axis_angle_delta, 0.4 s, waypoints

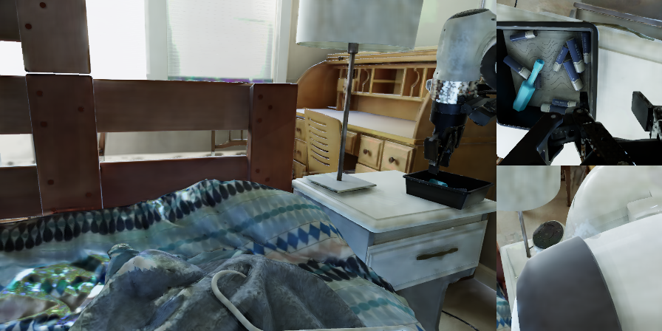R 467 -244 177, 5 -25 -97, 22 95 -23, 47. Camera 296 676 374, 63 -74 -26, -75 -66 4

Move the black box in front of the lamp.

position: 0.8 -1.3 -0.3; rotation: -0.44 -0.35 0.83 1.7; gripper: 4.8
